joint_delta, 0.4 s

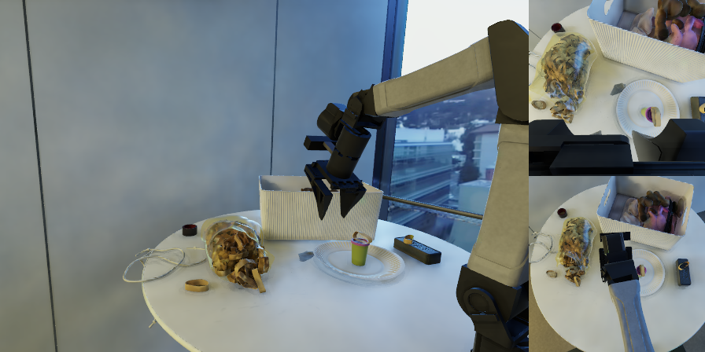R joints -11 86 72 -47 3 6, 328 -70 153, 47 -15 -87, -31 -95 -1, 58. Camera -42 478 336, 74 -66 -16, -66 -75 3

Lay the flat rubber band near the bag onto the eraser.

R701638671456448393500
